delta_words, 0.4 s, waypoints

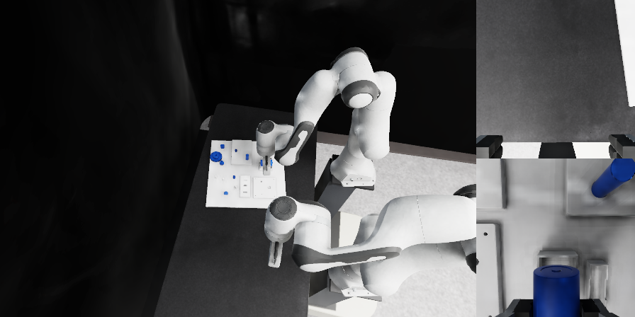R 141 1236 744, 9 100 0, 3 0 100, 32. L 130 997 287, 4 100 -1, 18 0 98, 78. Camera 1298, 0 85 53, 100 0 0

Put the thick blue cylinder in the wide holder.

R left 3 up 1 away 1 tipleft 1 close 32
